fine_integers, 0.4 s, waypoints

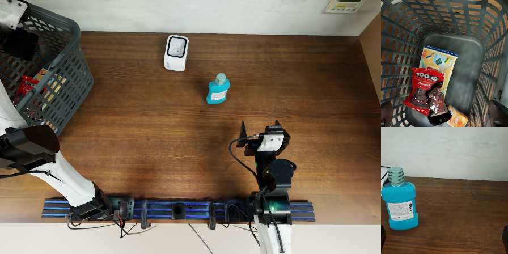R 243 -243 182, 100 1 -9, 2 -100 4, 96. L 390 419 344, 48 20 -86, -15 -94 -31, 80. Camera -29 -26 843, 37 -1 -93, 1 -100 1
24323,-24317,18213,23029,566,21130,9559,39044,41941,34420,-27728,3279,-6767,7960

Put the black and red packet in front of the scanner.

24323,-24316,18214,23020,562,21144,9558,36516,51187,26971,-28284,2473,-4204,7978
